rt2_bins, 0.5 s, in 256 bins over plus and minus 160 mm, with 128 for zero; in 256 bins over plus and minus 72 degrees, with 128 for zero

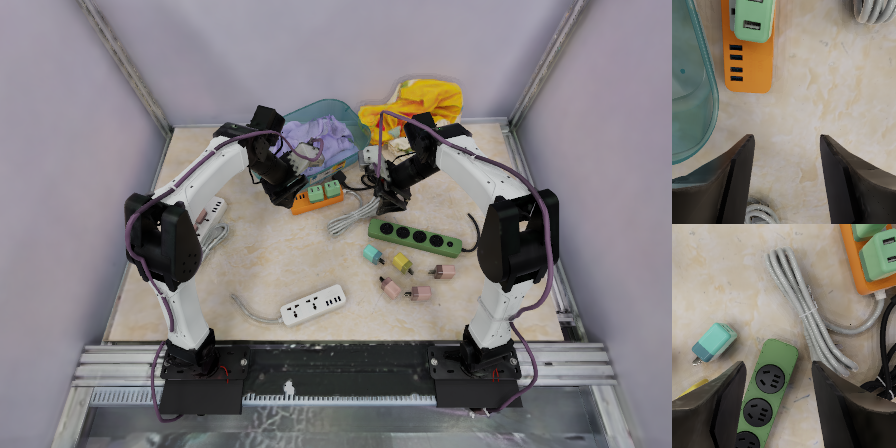R 351 -101 146, -6 74 -67, 100 7 -1, 51. L 384 128 129, 16 -39 -90, -91 -41 1, 48. Camera -112 -22 857, 49 3 -87, 0 -100 -3

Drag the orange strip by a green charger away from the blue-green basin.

0 128 128 127 128 128 128 104 139 121 114 126 128 128 113
